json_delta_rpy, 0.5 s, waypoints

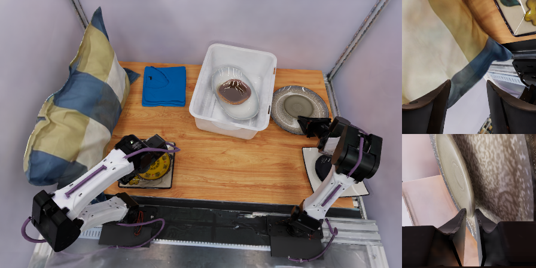R 457 -386 34, 87 16 -47, -46 -7 -88, 15. L 124 349 169, 27 59 -76, -55 -56 -63, 50. Camera -142 33 959, 47 2 -88, 6 -100 1

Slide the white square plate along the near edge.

{"right": {"position": {"x": -53.1, "y": 19.7, "z": 42.4}, "rotation": {"roll": -0.4, "pitch": 1.0, "yaw": 0.5}}, "left": {"position": {"x": -0.1, "y": 0.1, "z": 0.2}, "grip": 0.58}}
